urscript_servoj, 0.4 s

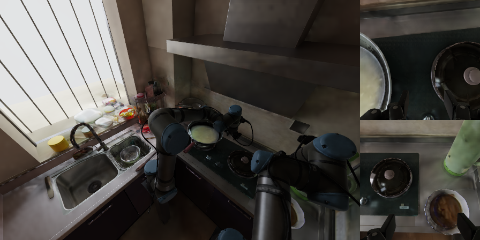R joints -72 -55 -110 -79 84 14, 376 -321 621, 47 2 -88, 4 -100 0, 87. L joints -103 -99 -99 -55 93 -7, 572 20 435, 31 -3 -95, -9 -100 0, 53. Camera -229 -182 1176, 57 54 -62, 68 -73 0
servoj([-1.2589, -0.9576, -1.9201, -1.3781, 1.4647, 0.2448]) # right
rq_move(1) # right
servoj([-1.7914, -1.7276, -1.7325, -0.9672, 1.6292, -0.1235]) # left
rq_move(100) # left

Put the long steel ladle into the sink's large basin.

servoj([-1.5650, -1.6242, -1.7099, -1.1324, 1.5961, 0.1324]) # left
rq_move(99) # left
